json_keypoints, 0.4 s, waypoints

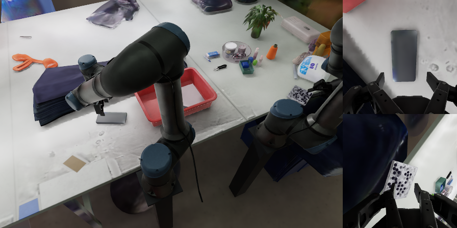R 117 -664 68, 54 32 -78, 51 61 61, 43. L 456 431 81, 0 0 -100, -91 41 0, 87. Camera -375 392 964, 58 -24 -78, -39 -92 -1
{"right": {"points": [51.7, -702.3, 161.4, 101.2, -683.2, 49.3, 132.9, -644.9, 87.3]}, "left": {"points": [456.0, 430.7, 201.3, 406.7, 452.8, 81.5, 504.4, 408.3, 81.2]}}

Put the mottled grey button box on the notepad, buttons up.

{"right": {"points": [-5.9, -723.7, 125.6, 63.7, -689.9, 28.8, 97.2, -673.6, 78.5]}, "left": {"points": [455.8, 430.8, 201.3, 406.4, 452.9, 81.5, 504.3, 408.3, 81.2]}}
